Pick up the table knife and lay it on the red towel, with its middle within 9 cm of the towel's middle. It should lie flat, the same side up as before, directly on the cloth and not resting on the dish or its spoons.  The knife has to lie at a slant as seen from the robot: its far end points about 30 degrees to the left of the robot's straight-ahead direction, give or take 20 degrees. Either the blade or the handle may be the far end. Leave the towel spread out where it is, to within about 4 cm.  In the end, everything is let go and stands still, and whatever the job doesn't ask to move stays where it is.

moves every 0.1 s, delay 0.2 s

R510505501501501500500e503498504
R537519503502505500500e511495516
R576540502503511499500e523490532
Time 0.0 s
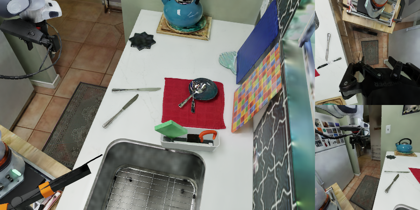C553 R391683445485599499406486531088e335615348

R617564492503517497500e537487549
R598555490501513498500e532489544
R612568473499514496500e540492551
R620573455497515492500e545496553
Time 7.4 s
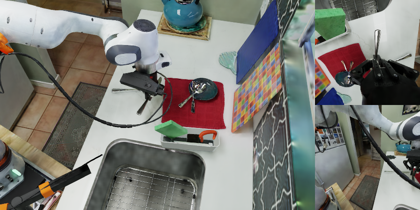C553 R495721424502600497409503541012e380625396

R541507517503492503490
R540509517503492503490
R539509517503492503490
R536508515503493502490
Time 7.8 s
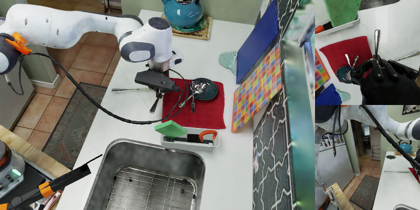C553 R506722428502600497406503533012e390633401

R530506513504495502490
R525506512504496502490
R520505510504496502490
R517505510504497502490
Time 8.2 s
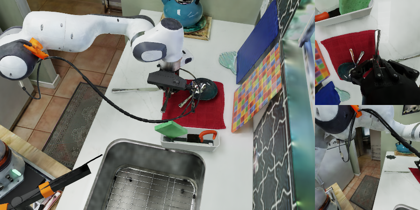C553 R515724430502600496404503527012e398641404

R514505509504497502490
R512505509504498502490
R512504508504498502490
R511504508505498503490
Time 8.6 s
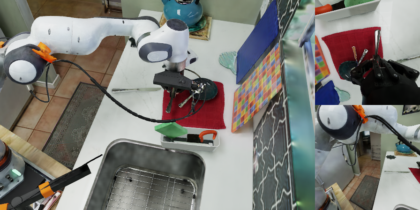C553 R519726431502600496403503525012e402647404

R510503507505498503490
R508501506505499502490
R506500505505499502490
R503499505505499502490
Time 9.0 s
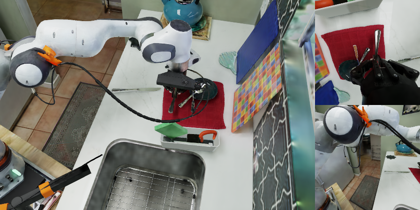C553 R521728432501600496403502523012e405650404

R501498505505499502490
R501498505505500502490
R501498505505500502490
R501499503504500502490
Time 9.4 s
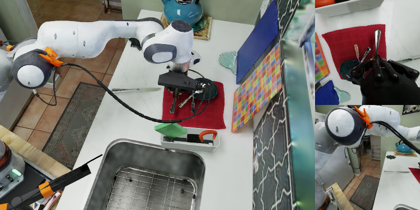C553 R522728433501600496403502523012e406651404

hold
hold
hold
hold
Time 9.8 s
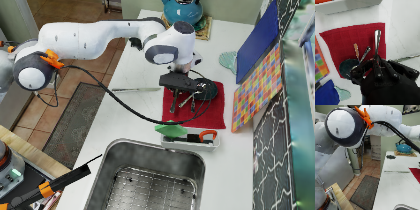C553 R522727433499600500403499523012e407652403

hold
hold
hold
hold
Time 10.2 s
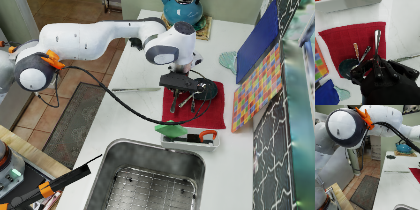C553 R522728434499600501403499523012e407653403

R501507503
R502513506
R502514506
R503516506
R504515504
R504513504
R505512504
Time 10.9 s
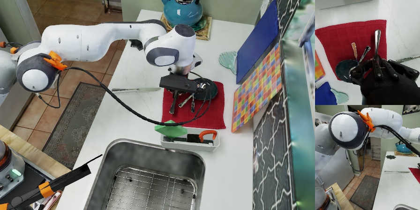C553 R522732435498600500403498522012e408654404

R506511504500501497490
R506511504500501497490
R506509503500501497490
R505508503500501497490
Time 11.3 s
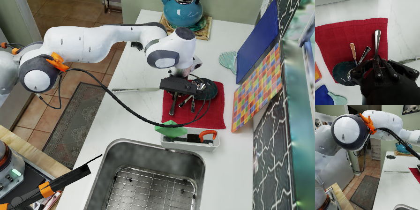C553 R522735435497600500403497522012e408656404

R505508503501501497490
R505506503501501497490
R504504502501501497490
R503503502
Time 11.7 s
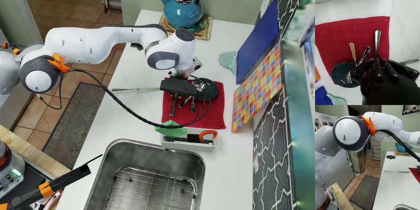C553 R522737435497600500402497522012e409657404

R503502502
R503503502
R502503502
R501503501
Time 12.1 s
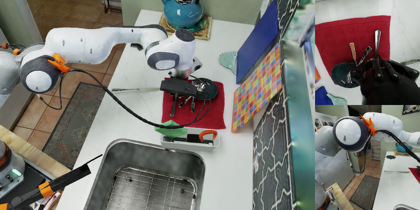C553 R523737435498600500402498522012e409657404

R499502501
hold
R498501500500501500515
R498500500500501500515
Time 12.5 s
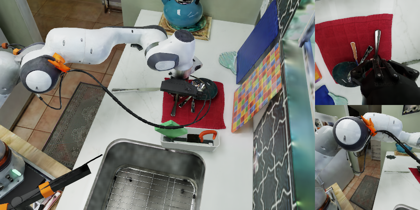C553 R524738436500600500402500522012e409657405

R498500500500501500514
R498500499500501500505
R499493498
R499486498
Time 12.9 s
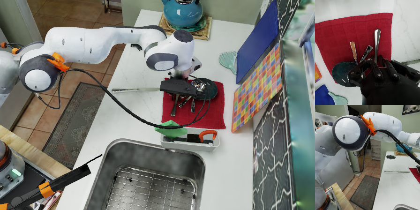C553 R523738436500600501403500522027e408656405

R498469498
R496454498
R493442496
R490436493
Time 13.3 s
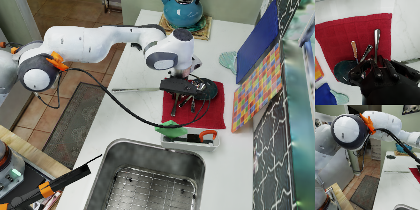C553 R524735436501600501403501523026e407654404

R489442491497500502500
R488452489496500502500
R491470490496500502500
R494484491495500502500
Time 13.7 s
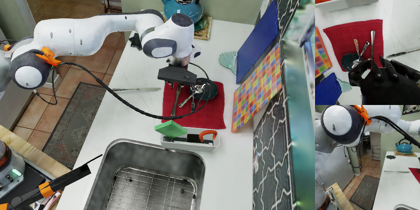C553 R521719437501600504403500523026e405649402

R496493491495500502500
R498496491495500502500
R498496492495500502500
R499496492495500501500
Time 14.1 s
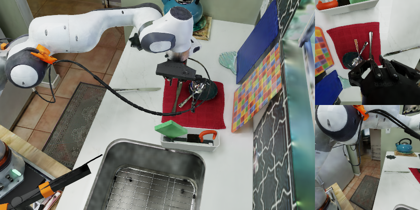C553 R520714436501600504403500523026e404647402

R501496494496500501500
R502497496
R503499498
R504501499
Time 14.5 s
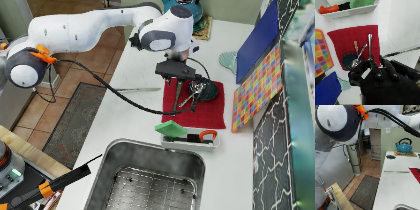C553 R519713435499600501403499523026e404647402

R503502500
R502502500
hold
hold
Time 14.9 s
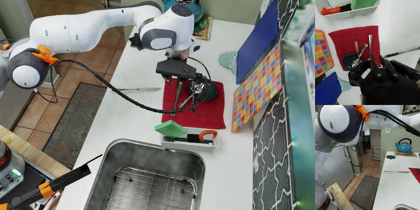C553 R519713435499600500403499523026e405648402

hold
hold
hold
R498499501
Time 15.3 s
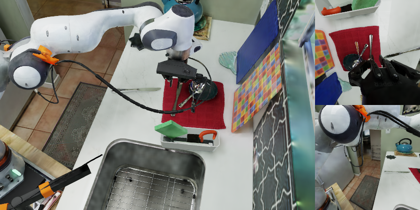C553 R520713434500600499403500523026e405649402

R498499501
R498499501
hold
hold
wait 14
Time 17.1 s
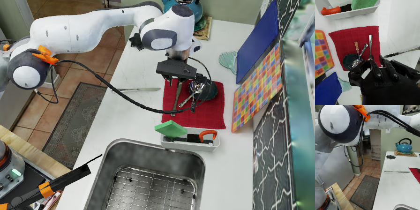C553 R519713434499600500403499523026e405648402

hold
hold
hold
hold
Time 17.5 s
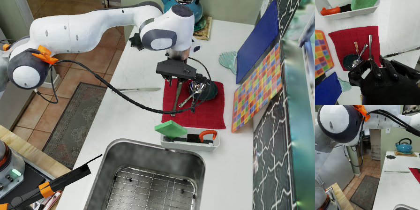C553 R519713434499600500403499523026e405648402

hold
hold
hold
hold
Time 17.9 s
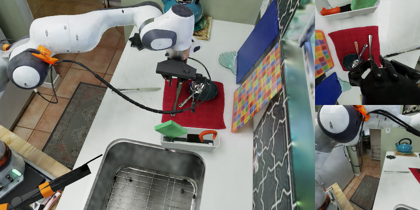C553 R519713434499600500403499523026e405648402

done
